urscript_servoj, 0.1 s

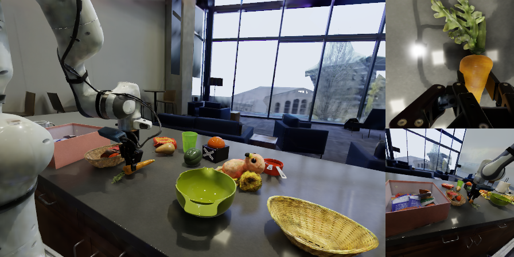R joints 5 0 5 -148 1 149 22, 435 80 30, 0 0 -100, 23 97 0, 33. Camera -127 -444 382, 89 39 -23, 41 -91 4
servoj([0.0923, 0.0065, 0.0901, -2.5887, 0.0223, 2.6074, 0.3918])
rq_move(158)

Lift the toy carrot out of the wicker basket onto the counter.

servoj([0.0923, 0.0077, 0.0901, -2.5887, 0.0223, 2.6093, 0.3918])
rq_move(204)
